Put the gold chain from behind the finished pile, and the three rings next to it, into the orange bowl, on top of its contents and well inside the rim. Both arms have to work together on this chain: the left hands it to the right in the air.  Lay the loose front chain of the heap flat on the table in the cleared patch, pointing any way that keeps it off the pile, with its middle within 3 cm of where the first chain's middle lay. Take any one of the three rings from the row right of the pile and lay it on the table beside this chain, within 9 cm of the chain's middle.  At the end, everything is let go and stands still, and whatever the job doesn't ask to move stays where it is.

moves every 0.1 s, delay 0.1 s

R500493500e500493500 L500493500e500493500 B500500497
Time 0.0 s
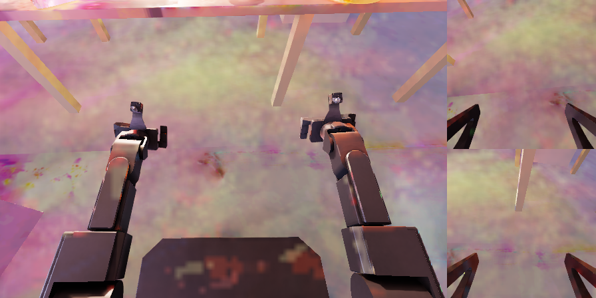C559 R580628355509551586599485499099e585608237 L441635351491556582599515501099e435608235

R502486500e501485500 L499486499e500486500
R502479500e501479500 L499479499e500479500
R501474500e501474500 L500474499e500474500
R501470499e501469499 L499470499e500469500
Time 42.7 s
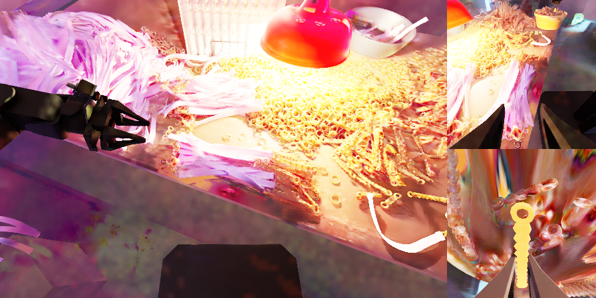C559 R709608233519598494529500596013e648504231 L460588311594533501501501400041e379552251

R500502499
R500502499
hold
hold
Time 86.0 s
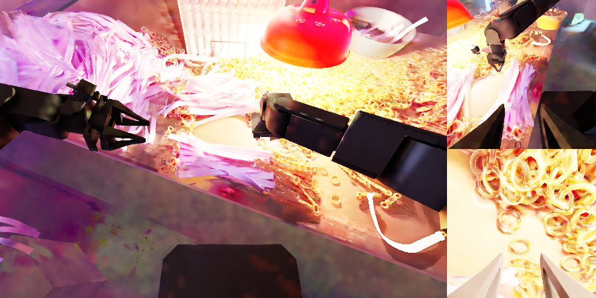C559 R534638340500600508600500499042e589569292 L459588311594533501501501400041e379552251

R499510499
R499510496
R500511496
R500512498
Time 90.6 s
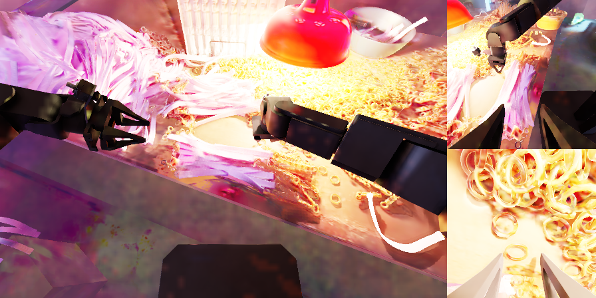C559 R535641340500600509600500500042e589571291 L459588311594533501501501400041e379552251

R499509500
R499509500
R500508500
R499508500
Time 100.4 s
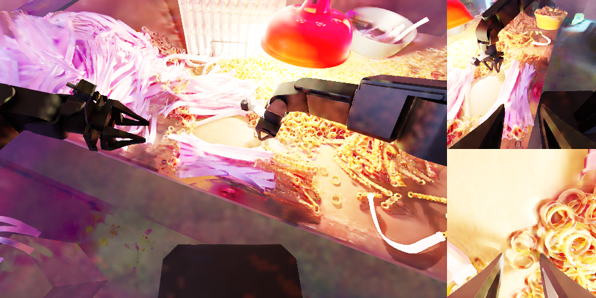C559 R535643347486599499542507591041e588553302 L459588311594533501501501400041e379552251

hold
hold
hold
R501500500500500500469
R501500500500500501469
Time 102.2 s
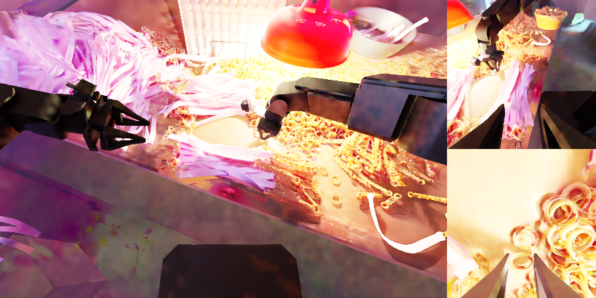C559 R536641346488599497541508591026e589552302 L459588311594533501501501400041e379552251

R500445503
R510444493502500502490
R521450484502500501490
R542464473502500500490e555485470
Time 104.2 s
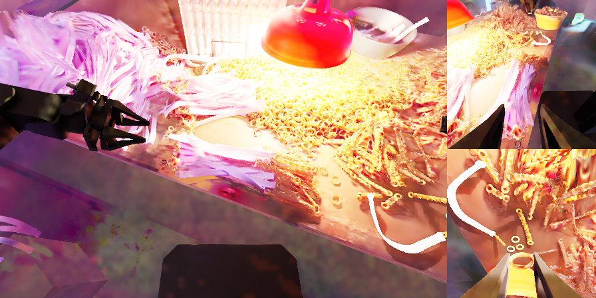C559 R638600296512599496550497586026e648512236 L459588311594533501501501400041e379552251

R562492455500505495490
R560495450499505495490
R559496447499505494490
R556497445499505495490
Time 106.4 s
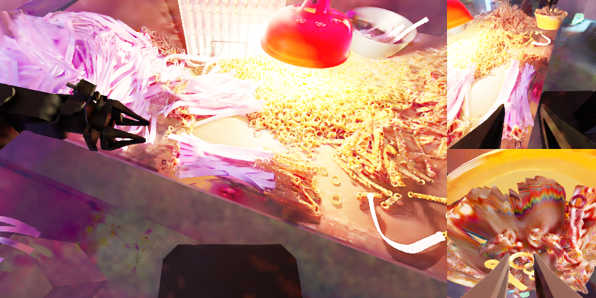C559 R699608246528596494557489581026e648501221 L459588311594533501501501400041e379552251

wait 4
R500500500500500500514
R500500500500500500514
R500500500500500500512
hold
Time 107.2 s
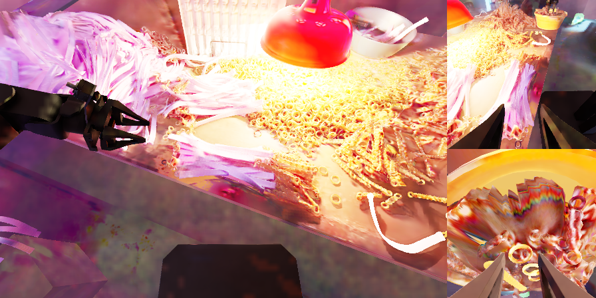C559 R699608246528596494557489581038e648501221 L459588311594533501501501400041e379552251

hold
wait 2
R495487503
R490473505
R478469518503501501484
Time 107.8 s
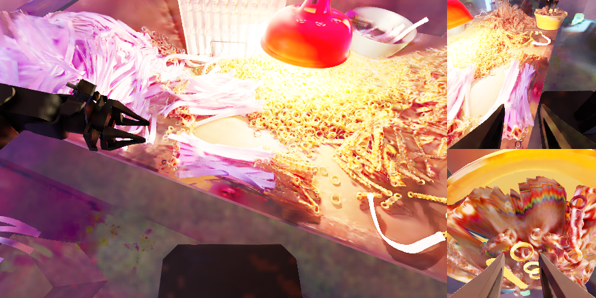C559 R697606246528596492557491581039e648501220 L459588311594533501501501400041e379552251

R468473525504501503484
R452493540505500506491
R444508546506500507500
R440517548505499508500
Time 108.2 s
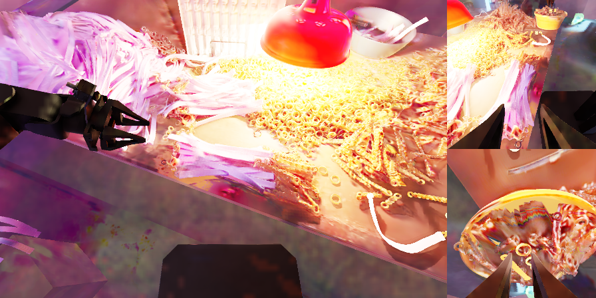C559 R685599254524597493563490577021e647497215 L459588311594533501501501400041e379552251

R437519549504499509500
R438517548504499508500
R439516547504500508500
R439515546504500508500
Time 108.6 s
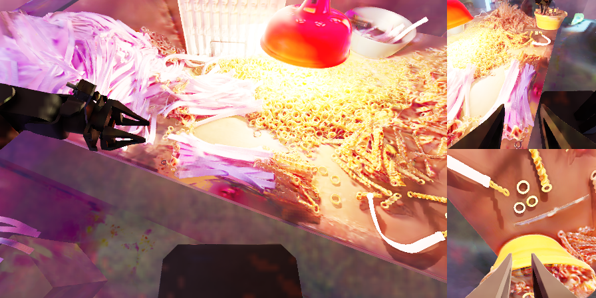C559 R663606271513599497567494574021e648503222 L459588311594533501501501400041e379552251

R439515547504500507500
R437514547505500508500
R437514546505500508500
R439515545504500508500
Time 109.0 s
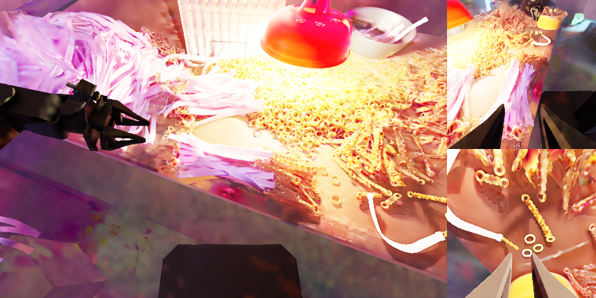C559 R641614287504600501571497571021e648511234 L459588311594533501501501400041e379552251

R439515545504500508500
R445522539504499506500
R449527532503499504500e490537531
R462530520e490536524
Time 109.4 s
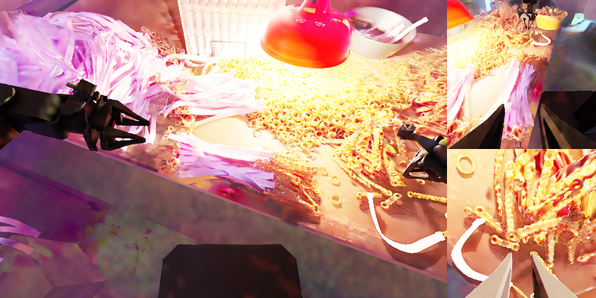C559 R619622304495600506572499569022e646522248 L459588311594533501501501400041e379552251

R472534510
R490526506
R498521503
R502512499
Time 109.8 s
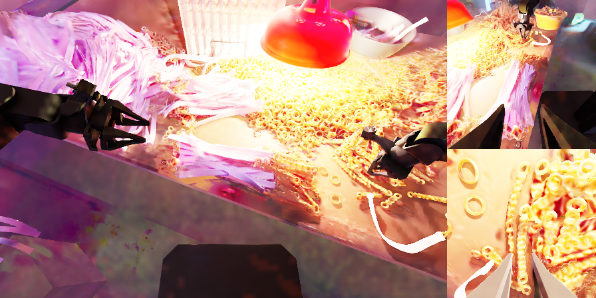C559 R608632309492599507572501569022e642533255 L459588311594533501501501400041e379552251

R503506497
R503502498
R503501498
R503501498
R503501498
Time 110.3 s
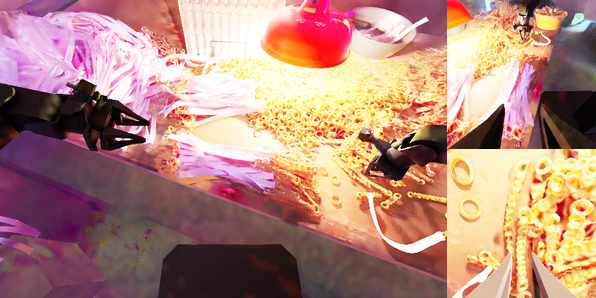C559 R608635309492599507572501569022e641535256 L459588311594533501501501400041e379552251

R502501498
R502500499
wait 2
R501506500
R501512500500501500500
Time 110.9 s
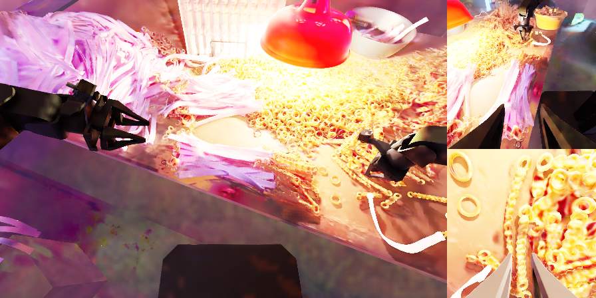C559 R608635309493600507572500569022e641535257 L459588311594533501501501400041e379552251

R501512499
R498511498
R498509500
R499510500
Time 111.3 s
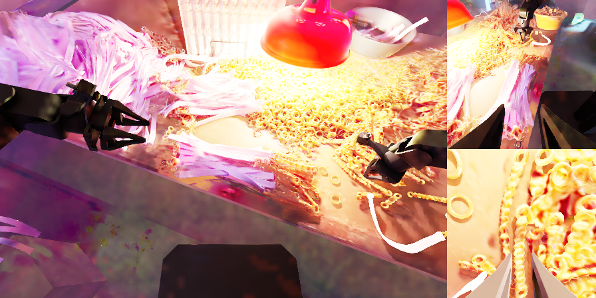C559 R609638309493600507573500569022e641536257 L459588311594533501501501400041e379552251

R498508499
R498507499
R499508500
R498510499
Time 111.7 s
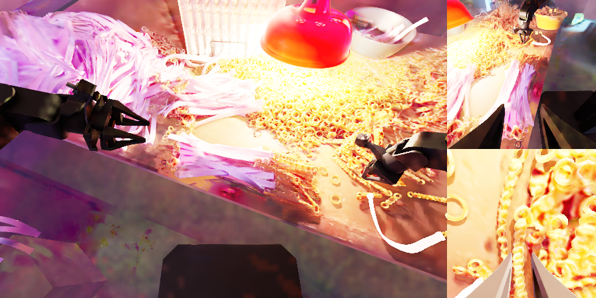C559 R609641309494600507573500568022e640538258 L459588311594533501501501400041e379552251

R498509499
R497506499
R497505498
R497505498
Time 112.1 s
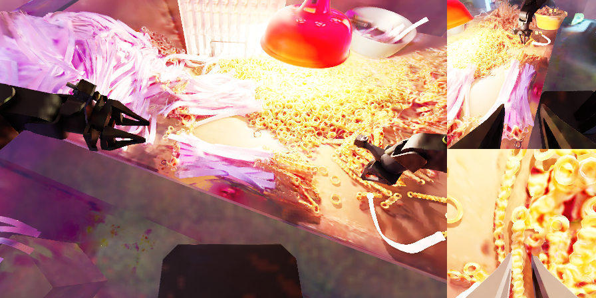C559 R609642309494600507573500568022e640538259 L459588311594533501501501400041e379552251

R497505498
R497505498
R497505498
R497505498
R497505498
R497505498
R497505498
R497505498
R498505498
R497505498
R500495505
R503485512
R502474510
R500467506
R497477499
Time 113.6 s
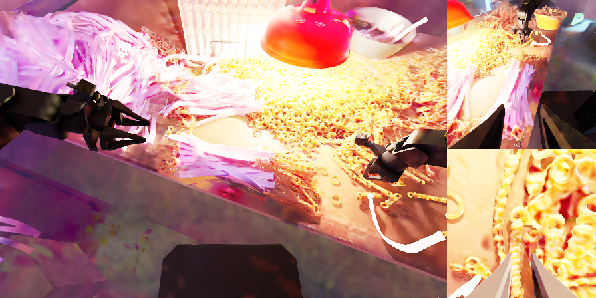C559 R610639309495600504572501569022e640537259 L459588311594533501501501400041e379552251

R496491496
R494498499
R494497500
R496497500
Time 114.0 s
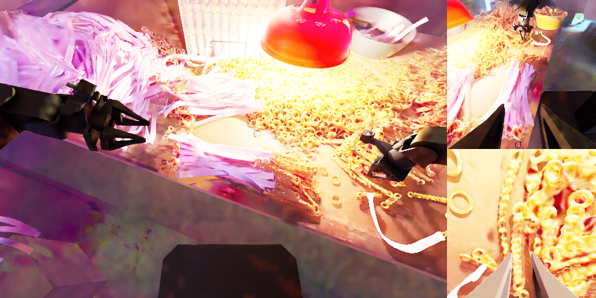C559 R610636309495600506573500568022e641535257 L459588311594533501501501400041e379552251

R497496500
R497497500
R497498500
R499498501
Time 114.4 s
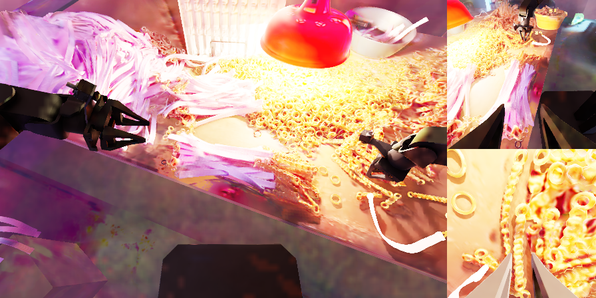C559 R609636308494600506573500569022e641535257 L459588311594533501501501400041e379552251

R500498501
R500498501
hold
hold
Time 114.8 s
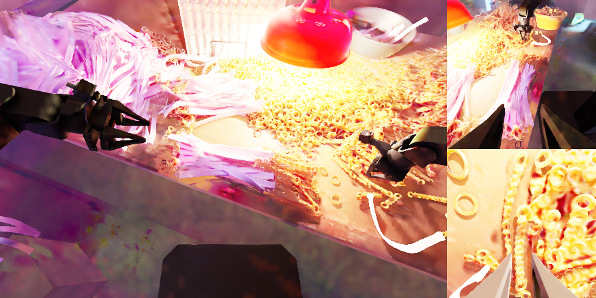C559 R609635308494600506572501569022e641535257 L459588311594533501501501400041e379552251

hold
hold
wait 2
R500506499500501500500
R500512498500502500500
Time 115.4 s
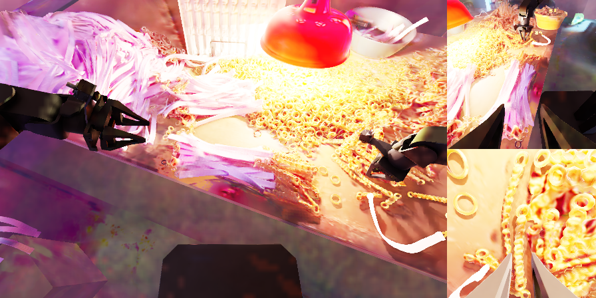C559 R609635309494600506573500569022e641535256 L459588311594533501501501400041e379552251

R500512497
R500512498
R499512501
R498514500
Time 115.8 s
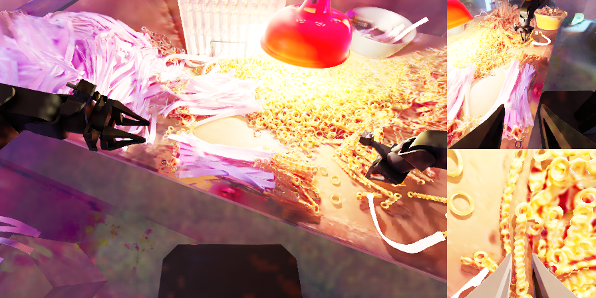C559 R609638308493600507574500567022e641536256 L459588311594533501501501400041e379552251

R499510500
R500510499
R500511499
R500514499
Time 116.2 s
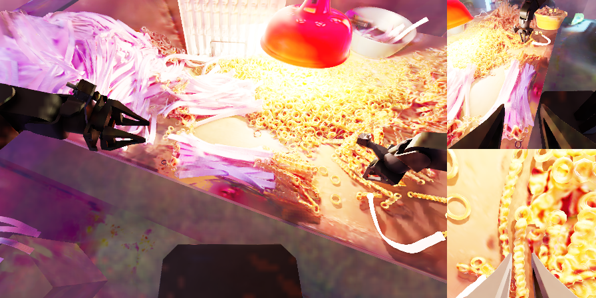C559 R609639308493599507574500567022e641537257 L459588311594533501501501400041e379552251

R499513499
R500509498
R500506498
R500506498
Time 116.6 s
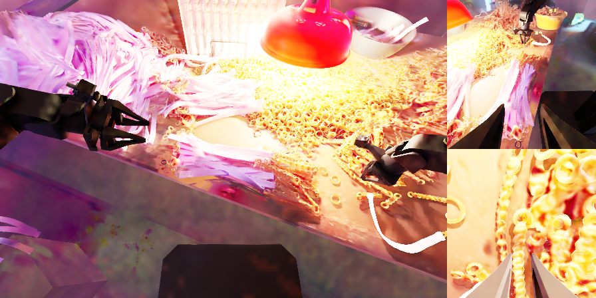C559 R609642309493599507574500567022e640538258 L459588311594533501501501400041e379552251

R500506498
R500506498
R499504498
R499502499
hold
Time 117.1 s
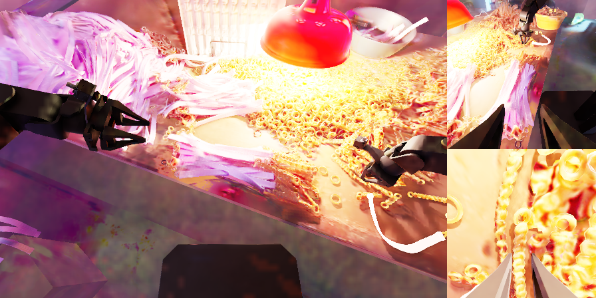C559 R609643308493600507574500567022e640539258 L459588311594533501501501400041e379552251

hold
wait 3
R500500500500501500478
R500500500500501500478
R500500500500500500488
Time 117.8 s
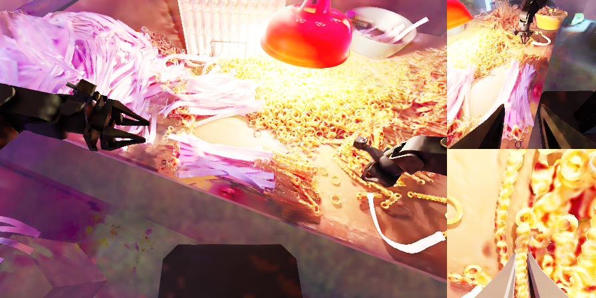C559 R609643308494600507574500567013e639539259 L459588311594533501501501400041e379552251

R500500500500500500488
R500500500500500500488
R502490505
R504480511
R503460512
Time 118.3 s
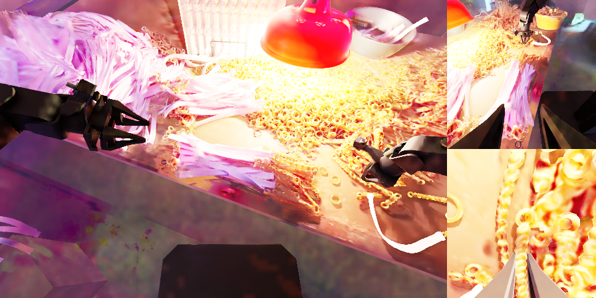C559 R609643307494600505574501568013e640538258 L459588311594533501501501400041e379552251

R501443513
R485440515504497501490
R468449517503494501490
R441464521503489503490
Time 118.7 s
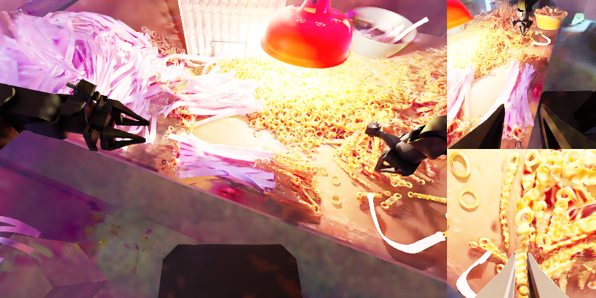C559 R609627309497600503574500568013e642532256 L460588312594533501501501400041e379552252

R427473526504486503490
R419478527503484504490
R422478527503484503490e476523536
R428480527503486502490e473522537
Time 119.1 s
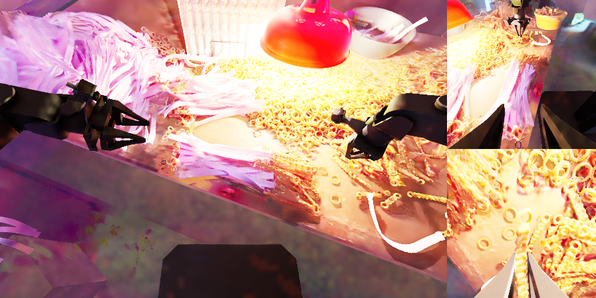C559 R584619316495600501561502579013e636536266 L459588311594533501501501400041e379552251

R427483527503487503490
R429489523502487501490
R432490528503488501490
R435498528502490500490
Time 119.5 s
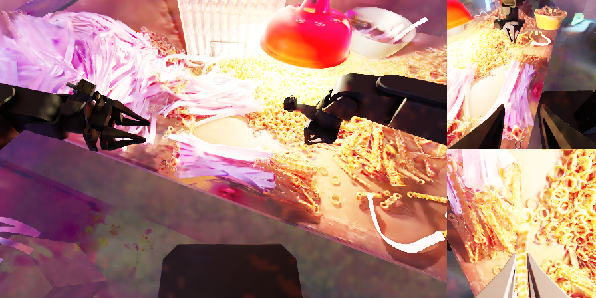C559 R555615324492600502545502589013e622544282 L459588311594533501501501400041e379552251

R437502528502491499490
R437505528501491500490
R438507529501492500490e439498538
R441510531502493499490e437495535
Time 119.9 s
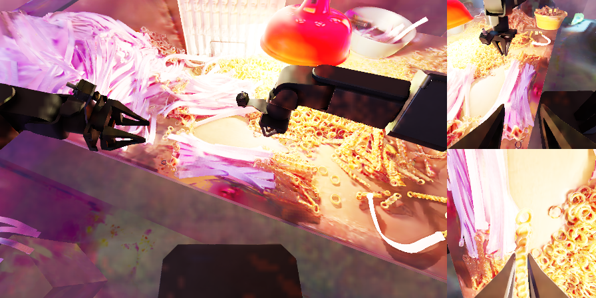C559 R531617330491600501533502594013e604549295 L459588311594533501501501400041e379552251

R443510531502492498490
R453518526501495499490
R465526523501497498490
R483534518
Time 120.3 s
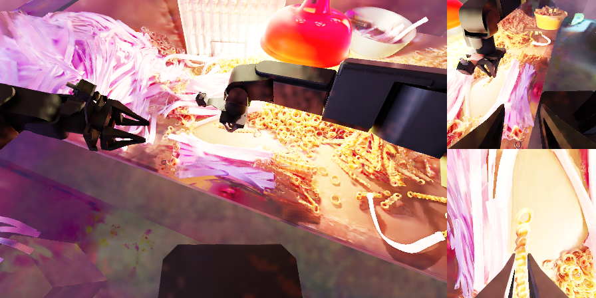C559 R504624339489599500520502598013e576550306 L459588311594533501501501400041e379552251

R493540515501502498490
R499537508500503498490
R501533503499502498490
R502521504
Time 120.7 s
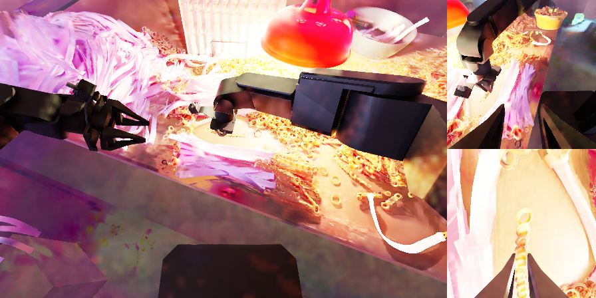C559 R499638343490600501520501598013e563554307 L459588311594533501501501400041e379552251

R504515504
R504508503
R503503501
hold
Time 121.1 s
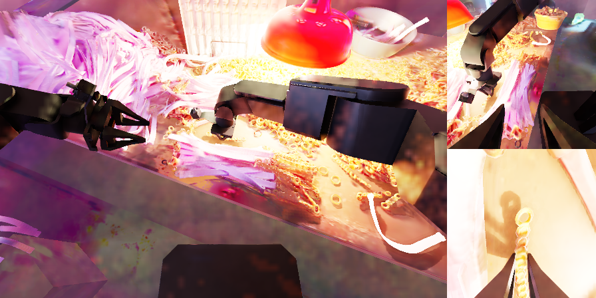C559 R499643344491600501521501598013e559556306 L459588311594533501501501400041e379552251

R500499501
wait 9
R500499501500500500520
R501499501500500499520
R500500500500500500517
hold
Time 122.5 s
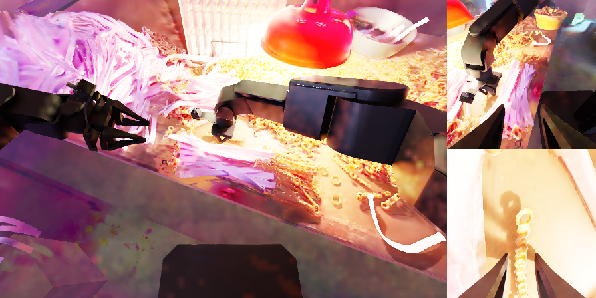C559 R500643344491600502521500598030e559556306 L459588311594533501501501400041e379552251

hold
hold
hold
R502489507
R505479514
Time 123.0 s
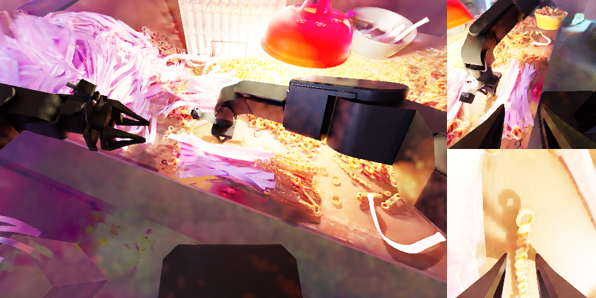C559 R500643344491600501520501598031e560555306 L459588311594533501501501400041e379552251

R507460513
R507444509
R521448490501504502525
R533459474501506503525
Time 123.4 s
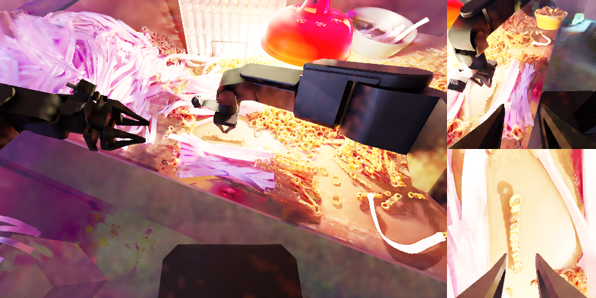C559 R504630346494600501523500597036e568551307 L459588311594533501501501400041e379552251

R546471459500507503514
R551479451499508503500
R550485445498507503500
R551485447499507503500
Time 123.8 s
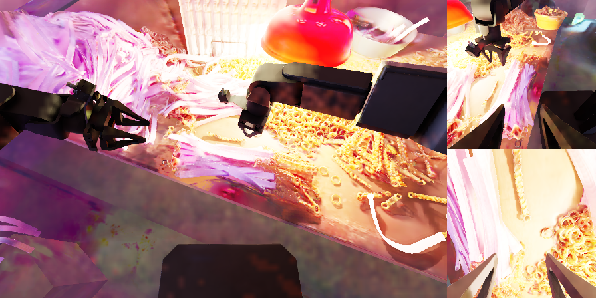C559 R524619334495600504537498593055e595549300 L459588311594533501501501400041e379552251

R554489450500508503500
R557493451500508502500
R558501452499507501500e554485454
R557505455500506501500e548482453
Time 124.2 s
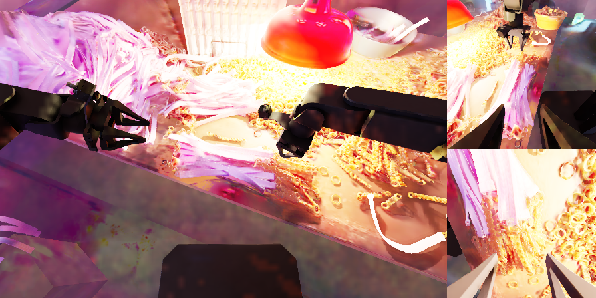C559 R544617318494600504547500588055e617548286 L459588311594533501501501400041e379552251

R560511455499507500500
R562517452498508500500
R556522457498507499500
R549523464498506499500
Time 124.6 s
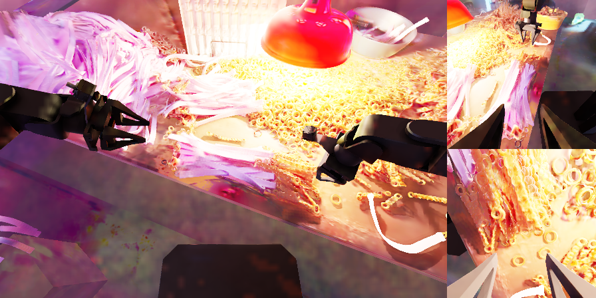C559 R570622302492599506557500582055e635540266 L459588311594533501501501400041e379552252

R533526474498503499500
R524528482
R516526491
R511523495
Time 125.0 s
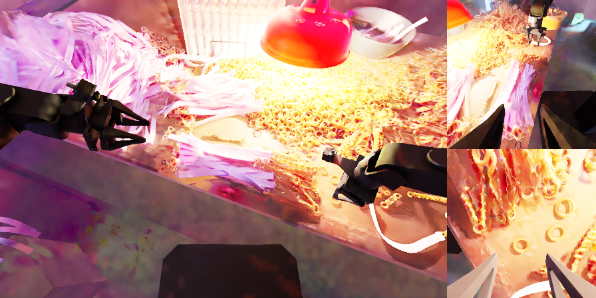C559 R580631294491599506559500580055e640538258 L459588311594533501501501400041e379552251

R506514497
R502507498
R500503498
R501503498
